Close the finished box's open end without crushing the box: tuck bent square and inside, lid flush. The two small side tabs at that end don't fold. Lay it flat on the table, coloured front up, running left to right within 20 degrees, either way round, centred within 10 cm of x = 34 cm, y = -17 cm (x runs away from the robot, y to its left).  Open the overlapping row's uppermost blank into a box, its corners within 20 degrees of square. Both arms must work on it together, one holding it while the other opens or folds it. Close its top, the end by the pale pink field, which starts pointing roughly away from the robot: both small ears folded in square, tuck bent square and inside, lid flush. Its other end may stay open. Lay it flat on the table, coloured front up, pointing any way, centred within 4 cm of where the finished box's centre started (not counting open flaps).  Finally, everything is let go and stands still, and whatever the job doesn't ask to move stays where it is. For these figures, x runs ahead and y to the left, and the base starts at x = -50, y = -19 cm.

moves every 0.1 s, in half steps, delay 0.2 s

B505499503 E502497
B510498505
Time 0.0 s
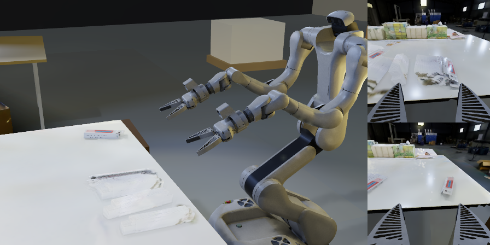C520 R477674748414544472468497595119e629655788 L510670638414541470467500594119e664653677 E500527

B515497507
B519497508
B521496509
B521495509
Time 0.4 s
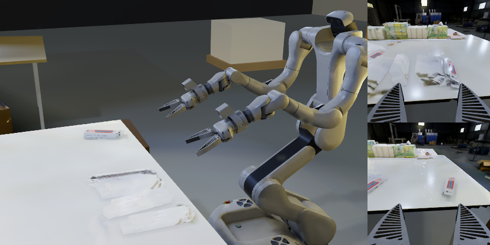C520 R475674746415544472467497594119e627655788 L509670637414541469466500594119e663653677 E500527

B521495508
B521494508
B522494508
B522494509
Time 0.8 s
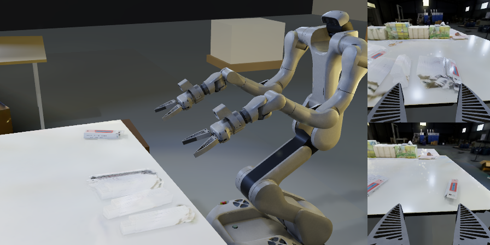C520 R470674743415544470466497594119e622655787 L506670634414541468465500594119e659653677 E500527

B522494509
B522494509
B522494508
B522494508
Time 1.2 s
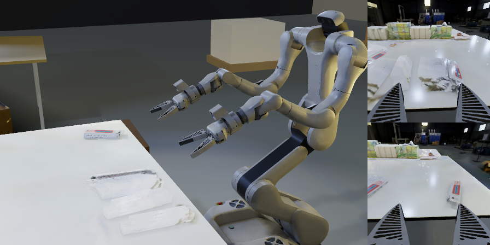C520 R465674740416544469464497593119e616655786 L503670631415541466463500593119e655653677 E500527

B522494508
B522495509
B522495509
B522495509
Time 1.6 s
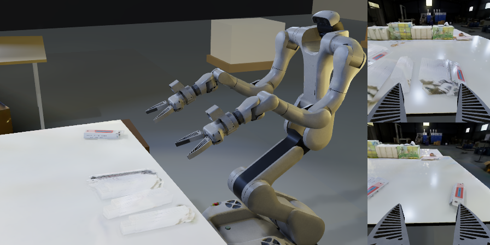C520 R460674737416544468463497593119e610655786 L500670629416541465462500592119e651653677 E500527

B521494509
B521494508
B521494508
B522494508
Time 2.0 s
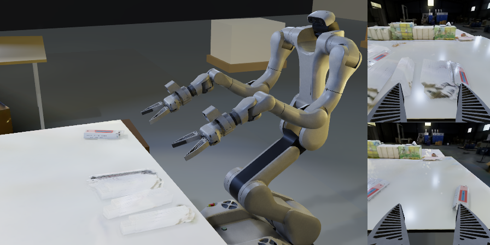C520 R455674733417544466461497592119e604655785 L497670626416541464460500592119e647653677 E500527

B522494509
B522494509
B522494509
B522494509
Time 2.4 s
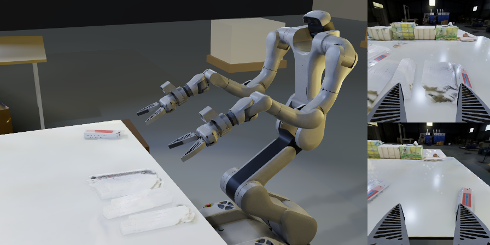C520 R451674730417544465460497591119e598655784 L494670623417541462459500591119e643653677 E500527

B522494508
B522494508
B521494508
B521494509
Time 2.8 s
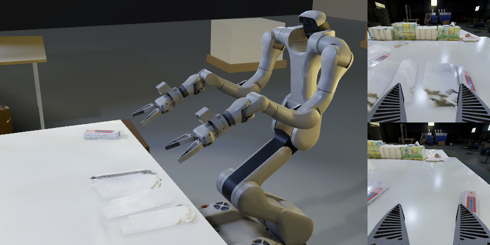C520 R446674726418544463458497591119e593655783 L490670621417541461457500590119e639653676 E500527

B521494509
B521494509
B522494509
B522494508
